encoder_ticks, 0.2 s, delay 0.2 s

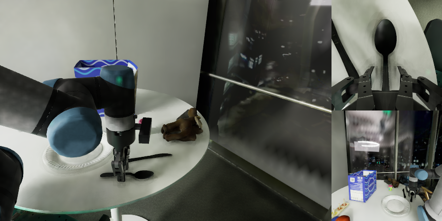R joints -222 -108 141 -123 -90 25, 310 -100 24, 0 0 -100, -92 -38 0, 40. Camera -57 -370 438, 84 33 -43, 39 -92 5
-481,824,3654,645,1025,2337,40

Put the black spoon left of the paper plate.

-480,826,3656,640,1025,2338,36
